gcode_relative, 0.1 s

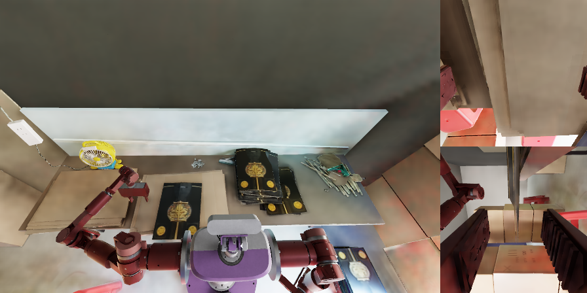R 131 159 48, 6 100 -1, -1 0 -100, 36. L 361 553 100, -17 0 -99, 1 -100 0, 91. Camera -93 57 1224, 63 -4 -78, -2 -100 3

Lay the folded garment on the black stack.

T1 G91 G1 X0.3 Y1.3 Z-0.1 A0.0 B0.0 C0.0 S35.7
T2 G91 G1 X0.0 Y0.0 Z0.0 A0.0 B0.0 C0.0 S92.0
